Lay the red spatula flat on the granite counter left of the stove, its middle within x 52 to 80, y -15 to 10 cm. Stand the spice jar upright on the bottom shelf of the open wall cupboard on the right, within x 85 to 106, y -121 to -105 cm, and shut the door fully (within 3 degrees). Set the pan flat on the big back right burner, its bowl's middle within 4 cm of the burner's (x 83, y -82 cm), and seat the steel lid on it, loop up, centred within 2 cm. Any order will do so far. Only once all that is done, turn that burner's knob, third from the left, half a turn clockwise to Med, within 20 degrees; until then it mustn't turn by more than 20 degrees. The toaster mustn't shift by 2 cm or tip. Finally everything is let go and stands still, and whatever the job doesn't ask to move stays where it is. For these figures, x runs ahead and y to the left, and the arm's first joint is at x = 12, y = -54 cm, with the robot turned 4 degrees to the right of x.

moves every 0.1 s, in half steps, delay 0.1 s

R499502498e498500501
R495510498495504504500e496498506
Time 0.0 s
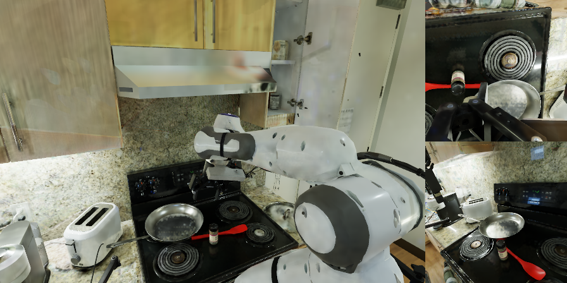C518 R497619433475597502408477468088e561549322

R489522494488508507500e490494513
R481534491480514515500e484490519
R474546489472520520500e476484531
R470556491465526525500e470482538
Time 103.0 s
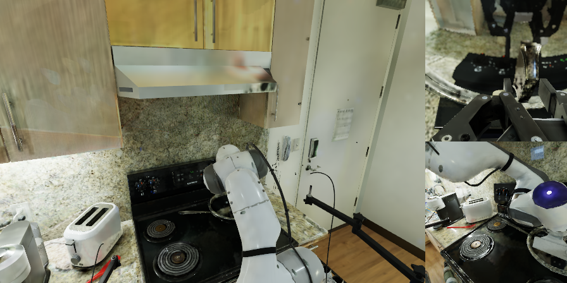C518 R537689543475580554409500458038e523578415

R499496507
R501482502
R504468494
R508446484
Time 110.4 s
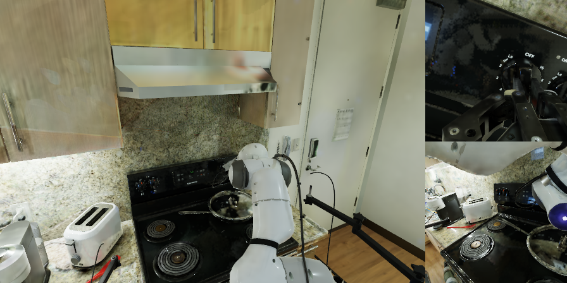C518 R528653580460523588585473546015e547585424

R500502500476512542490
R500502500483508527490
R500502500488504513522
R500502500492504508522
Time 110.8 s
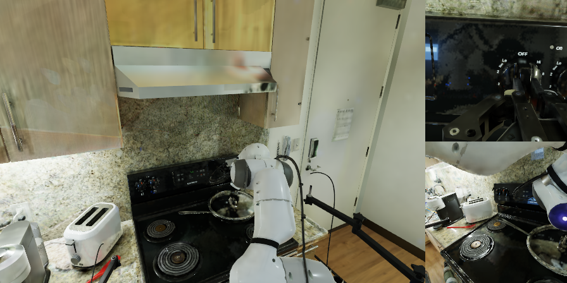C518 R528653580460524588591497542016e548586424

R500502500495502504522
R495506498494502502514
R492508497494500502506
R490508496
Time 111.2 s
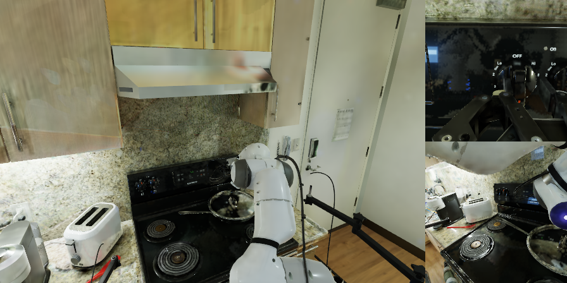C518 R529653580460524589591500541038e548586424

R492506497
R495504498
R497504499
hold
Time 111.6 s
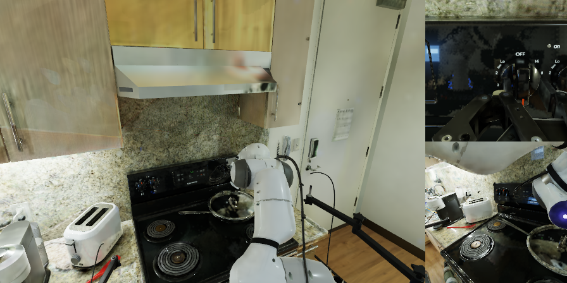C518 R528653580460525588591501541038e548586424

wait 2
R506496489
R512492476
R521482457500500500508
R528472437500500500508
R525468440502500499506
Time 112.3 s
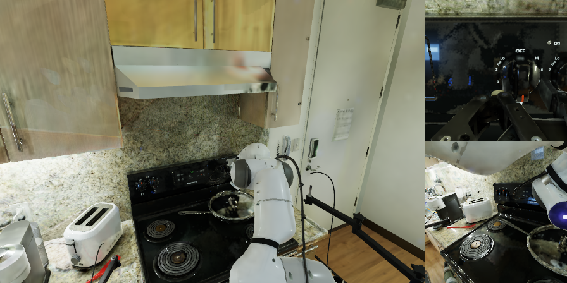C518 R529654579460526588591501541043e548585424

R525452434503498501521
R520440429504498500521
R521432424504498500539
R523428419504498500531
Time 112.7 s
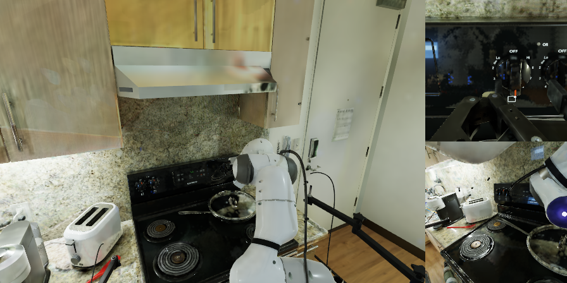C518 R533650574461527588592501540062e549578420

R515442431505496502522
R509462444505496502514
R502480458505496502505
R500490468505496502500
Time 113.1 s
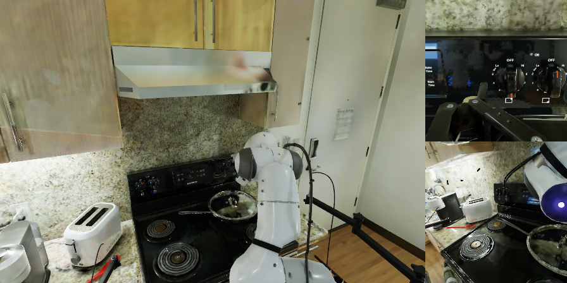C518 R535643568462527588592500540088e550571414

R497492473505496502500
R501488476505496502500
R504488479
R504492483
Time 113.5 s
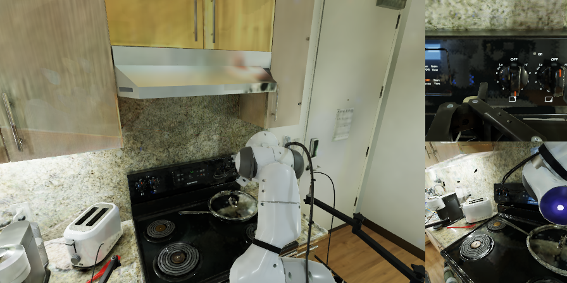C518 R535642566460525588591501541088e551569412

R502498488
R498502494
R497504499
R497504503
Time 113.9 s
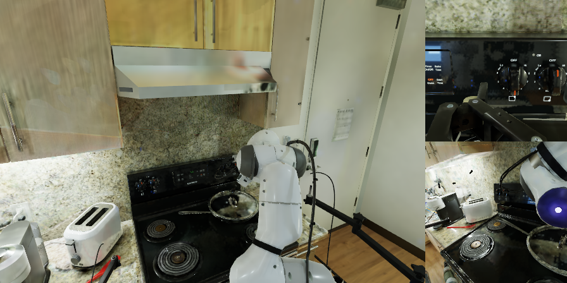C518 R535641564460525588591500542088e551567411

R498504505
R498502505
R498502505
R498502505
R498502505
R498502505
R499502507
R500502506
R500502506
R500502506
R500502506
R500502506
R502502506
R502502504
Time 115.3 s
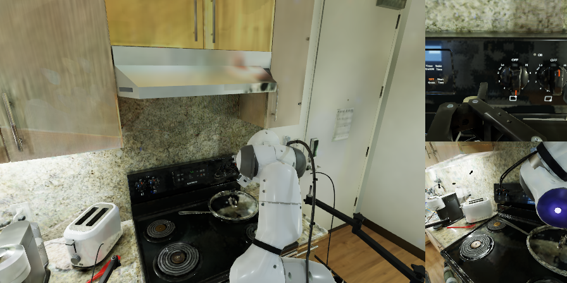C518 R535641564459525588591500542088e551567411

hold
hold
hold
hold
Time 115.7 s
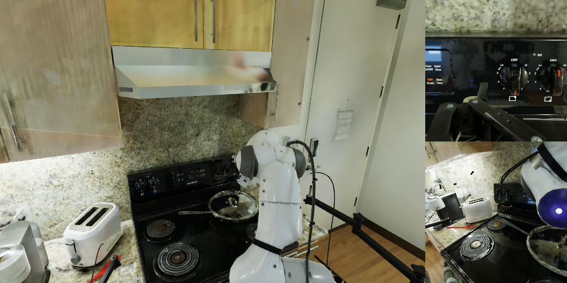C518 R535642564459525588591500542088e551568411

done
